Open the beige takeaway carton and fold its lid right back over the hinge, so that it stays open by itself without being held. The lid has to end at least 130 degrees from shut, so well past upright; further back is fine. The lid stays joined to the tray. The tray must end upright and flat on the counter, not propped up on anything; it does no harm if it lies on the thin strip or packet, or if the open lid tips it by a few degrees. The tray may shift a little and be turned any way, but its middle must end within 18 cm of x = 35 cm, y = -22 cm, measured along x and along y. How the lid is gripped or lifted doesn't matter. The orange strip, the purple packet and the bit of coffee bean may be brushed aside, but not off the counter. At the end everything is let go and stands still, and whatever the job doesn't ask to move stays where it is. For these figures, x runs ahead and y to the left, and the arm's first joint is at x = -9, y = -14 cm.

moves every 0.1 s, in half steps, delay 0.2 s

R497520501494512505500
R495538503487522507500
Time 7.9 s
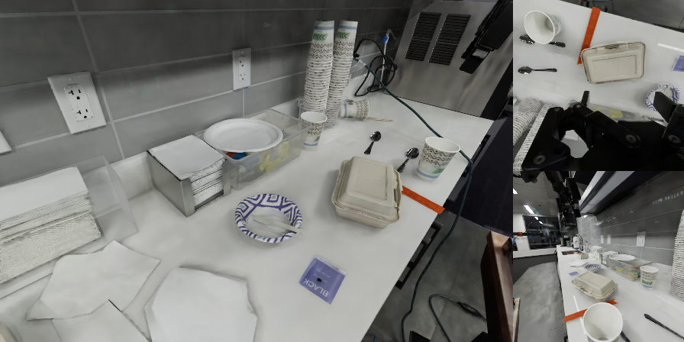C535 R595527373486597518445507417089e692471279

R488580505474546515500
R480612511466566521500
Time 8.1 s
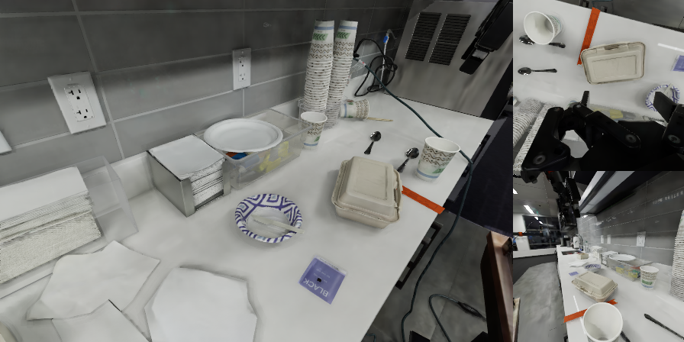C535 R596529373486598516442505419089e692471279

R477640514457582524500
R474656517452590527500
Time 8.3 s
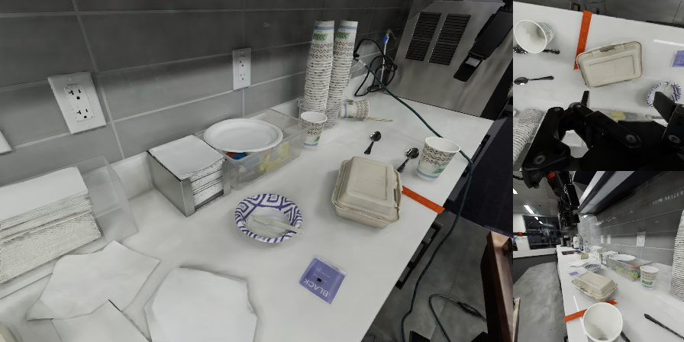C535 R594535372483598511432496427089e690470280

R474662517450594526500
R476662518450596526500
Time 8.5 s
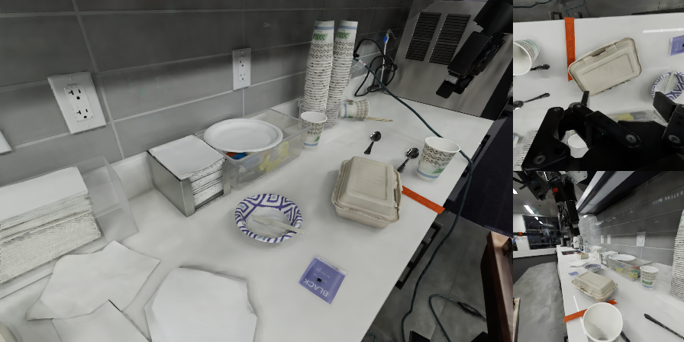C535 R593543373480598505422487439089e688469281

R476660518450598526500
R476660518450598526500
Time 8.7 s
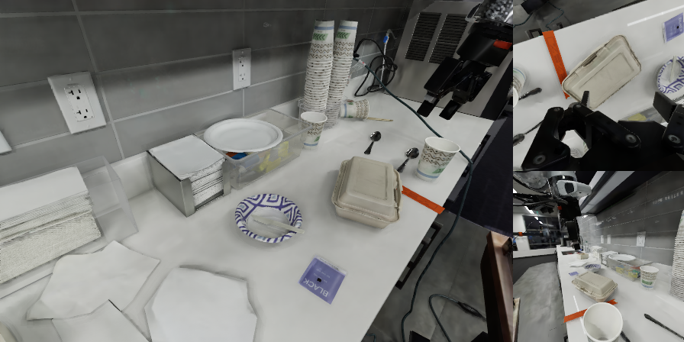C535 R591558374471596497410471467089e683466286

R480642517456588522500
R481624515461576517500
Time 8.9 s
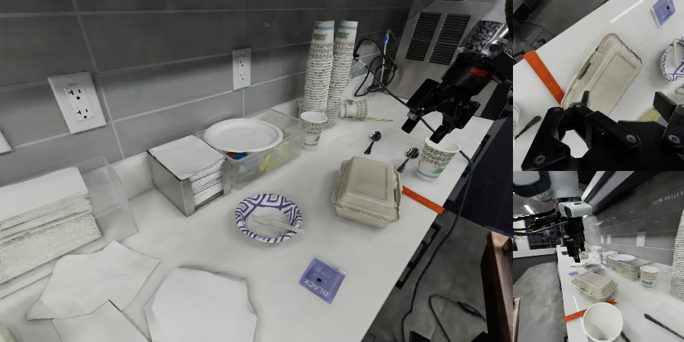C535 R589567374464593493408464487089e680464289

R484588512471556512500
R486562510479540508500
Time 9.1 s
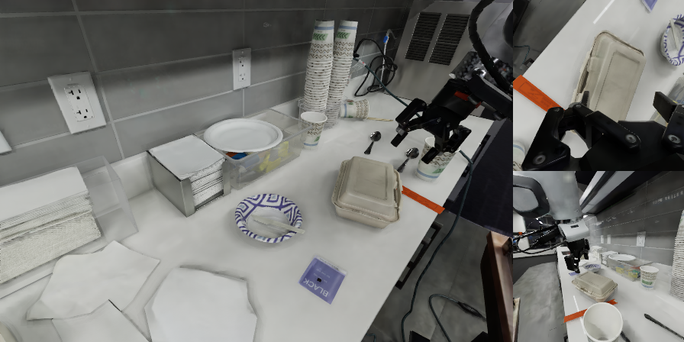C535 R588578375456590491410457512089e676463295

R491532510488524505500
R493514508495512503500
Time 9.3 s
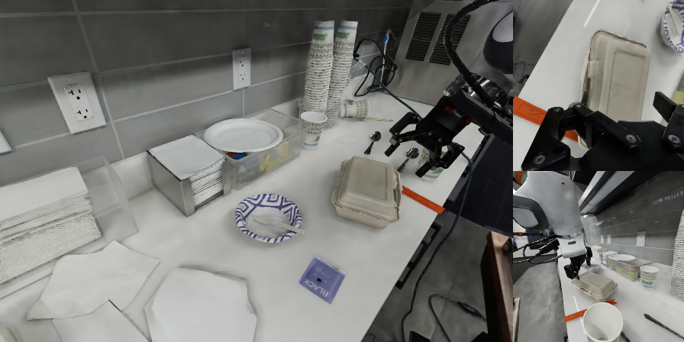C535 R587585375452587491414456528089e672462301

R495502509499506502500
R493498508
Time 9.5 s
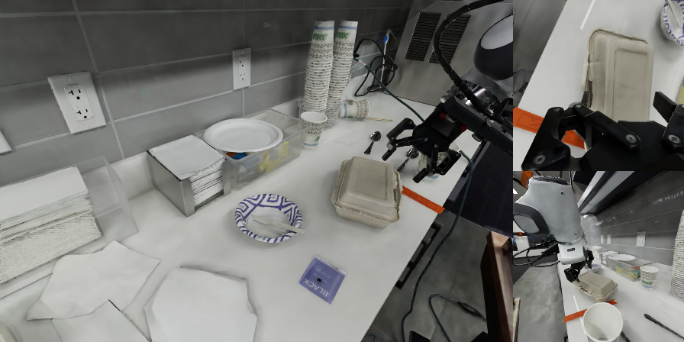C535 R587588375451587490416457534089e670461303

R493498508
R494498506
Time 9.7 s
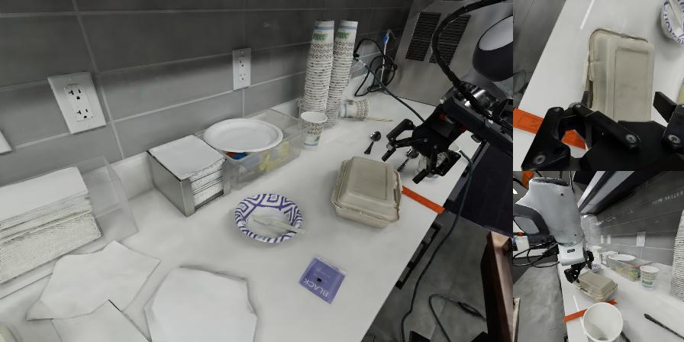C535 R587588376451587491417457534089e670461303

R496498507
R496500505
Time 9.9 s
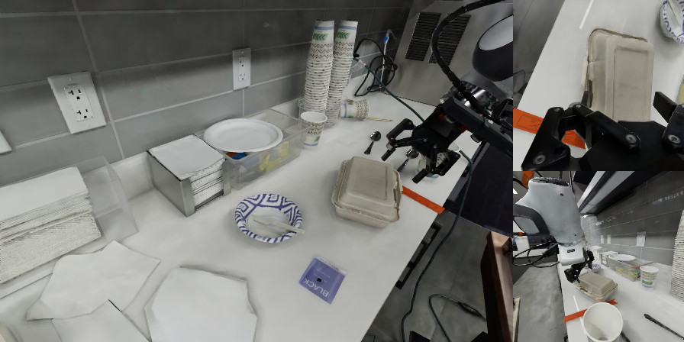C535 R587588376451587491417457535089e670461303

R497500503
hold
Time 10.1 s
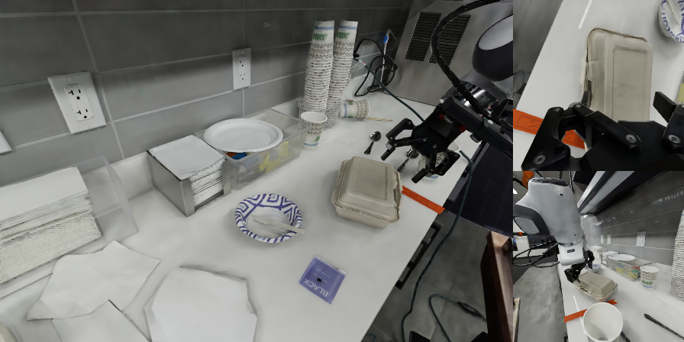C535 R586588376450586491418456536089e670461304

hold
hold
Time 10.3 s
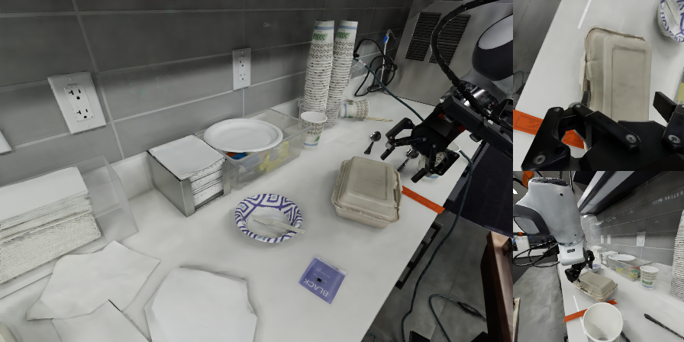C535 R586588376450586492418456536089e670461304

hold
R492514506
R482524509
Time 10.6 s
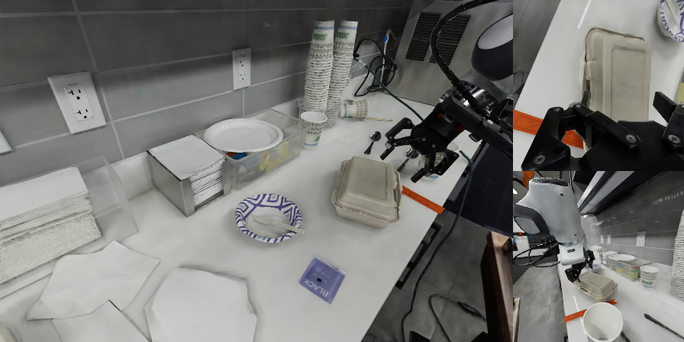C535 R586588376450586492418456536089e670461304

R471542514
R465556518
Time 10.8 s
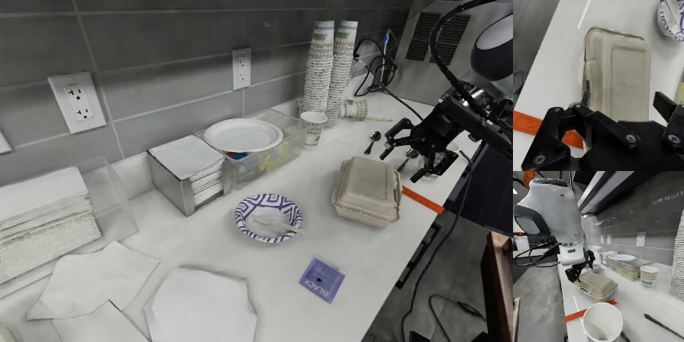C535 R585588377450586492418456537089e669461305

R466560521
R470560522501496496500
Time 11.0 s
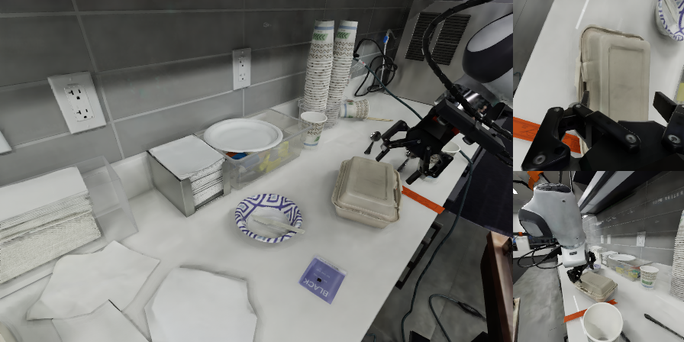C535 R583590377449586492419455537089e666461307

R479552521501496496500
R484542518
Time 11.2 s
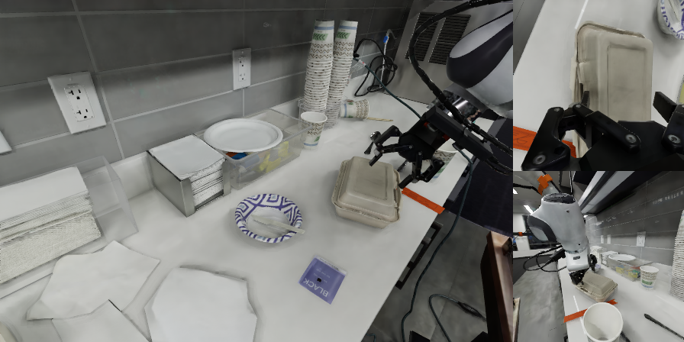C535 R580595378449586491419455537089e659461312

R491532514
R493524510
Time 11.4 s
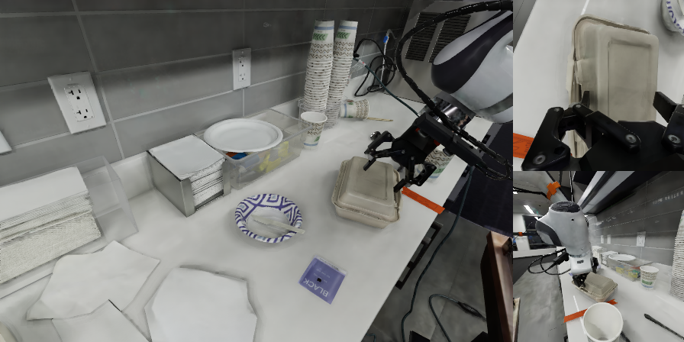C535 R579598379450586491418456537089e655461314

R496516507
R499512504
